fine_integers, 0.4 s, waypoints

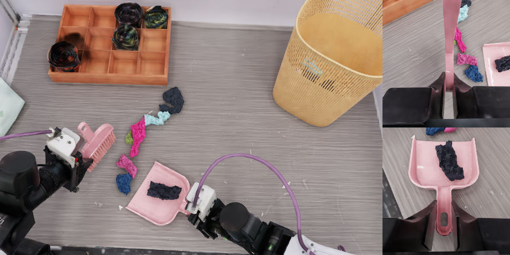R 140 -41 46, 40 77 -50, 89 -46 1, 25. L 237 213 121, 77 -43 -48, -49 -87 0, 10. Camera 4 -33 863, 40 1 -92, 5 -100 2
14003,-4120,4645,-20036,-12215,-11640,2549,23717,21296,12094,24176,-6317,14428,953

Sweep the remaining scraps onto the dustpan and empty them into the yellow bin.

13831,-4729,4245,-20546,-12400,-11207,0,23716,21296,12045,24219,-6307,14254,0
